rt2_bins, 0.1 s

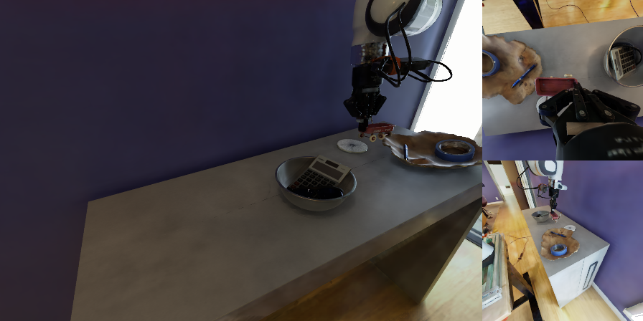R 513 145 142, -21 7 -98, 19 98 3, 4. Camera 127 751 420, 76 -40 -51, -49 -87 -4

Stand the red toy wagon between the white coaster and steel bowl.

0 136 143 127 126 122 121 254
